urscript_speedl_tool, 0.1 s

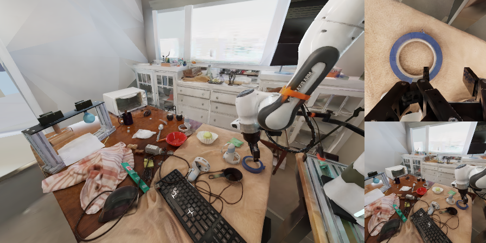R 368 483 477, 33 94 -9, -21 -2 -98, 51. Camera 599, 0 50 86, 100 0 0

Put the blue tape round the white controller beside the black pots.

speedl(in_tool([0.004, -0.006, 0.028, 0.00, 0.00, 0.00]), a=5)
rq_move(106)
